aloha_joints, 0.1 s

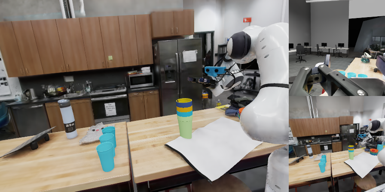R joints -32 35 -1 -92 74 44 51, 520 -44 343, -22 93 28, 97 23 0, 88. Camera -222 447 479, 94 -24 -24, -27 -96 -10
[-0.553, 0.611, -0.011, -1.606, 1.288, 0.776, 0.888, 1.00]

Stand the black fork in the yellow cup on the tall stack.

done
